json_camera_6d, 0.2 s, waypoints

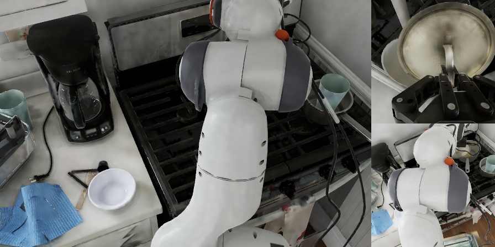R 237 -259 1222, 11 41 91, -96 -18 20, 13. Camera 969, -1 -66 -76
{"arm": {"position": [0.237, -0.259, 1.222], "rotation": [-0.243, 0.896, -0.372, -0.963, -0.178, 0.201], "gripper": 0.013}}

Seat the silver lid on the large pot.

{"arm": {"position": [0.252, -0.268, 1.231], "rotation": [-0.253, 0.890, -0.380, -0.964, -0.197, 0.178], "gripper": 0.000}}
